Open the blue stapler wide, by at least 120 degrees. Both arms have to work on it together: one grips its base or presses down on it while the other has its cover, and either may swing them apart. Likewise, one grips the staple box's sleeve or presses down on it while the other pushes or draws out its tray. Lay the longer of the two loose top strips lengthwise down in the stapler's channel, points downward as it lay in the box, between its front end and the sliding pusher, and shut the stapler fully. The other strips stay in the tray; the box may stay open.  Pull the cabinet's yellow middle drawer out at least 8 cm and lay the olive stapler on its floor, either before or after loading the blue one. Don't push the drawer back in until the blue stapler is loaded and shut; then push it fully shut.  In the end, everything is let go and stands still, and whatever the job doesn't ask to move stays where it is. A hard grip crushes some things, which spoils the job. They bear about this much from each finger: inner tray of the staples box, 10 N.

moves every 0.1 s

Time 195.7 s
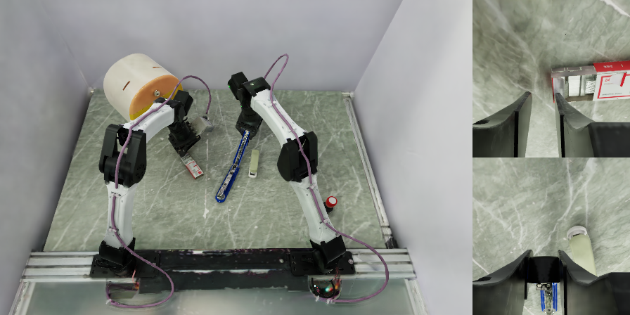C558 R521717410513596524591498460027 L459734397518598508554497416023

L503468505511499499500
L504468503514498501500
L506472500517497502500
L507476500518497504500
L507479503519497505495
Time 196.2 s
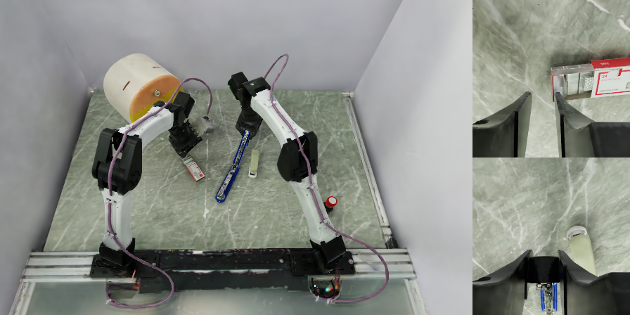C558 R521717410513596524591498460027 L461729394518597516555504416023

L505479507520496506495
L503480508521495506494
L503479509521495506500
L502481511518495504500
L500483513514496503500
